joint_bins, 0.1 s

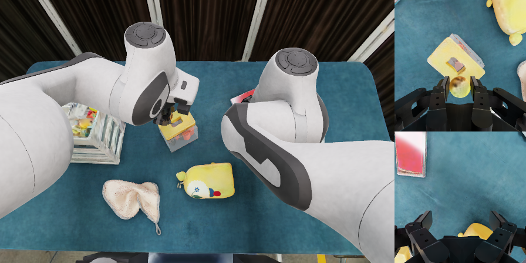R joints 5 -5 4 -146 1 140 19, 444 -179 167, 0 0 -100, -83 -56 0, 85. L joints -3 3 -18 -134 1 136 36, 479 73 178, 0 0 -100, -98 21 0, 32. Camera 180 -31 841, 35 2 -94, 5 -100 -1

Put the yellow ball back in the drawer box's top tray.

128 128 128 128 128 128 128 255 131 122 131 129 119 118 138 0
